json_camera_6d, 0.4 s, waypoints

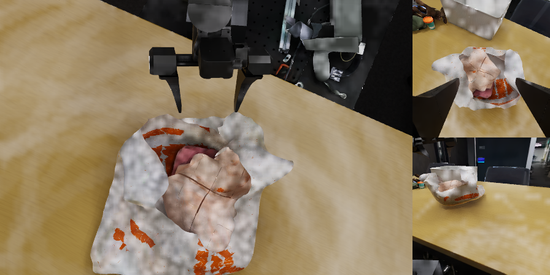R 3 -53 825, -4 90 44, -99 2 -13, 86. Camera 1038, 0 -31 -95
{"arm": {"position": [0.003, -0.053, 0.825], "rotation": [0.123, 0.443, -0.888, -0.992, 0.019, -0.128], "gripper": 0.086}}

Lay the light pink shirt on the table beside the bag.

{"arm": {"position": [-0.008, 0.013, 0.817], "rotation": [0.495, 0.525, -0.692, -0.868, 0.264, -0.421], "gripper": 0.086}}
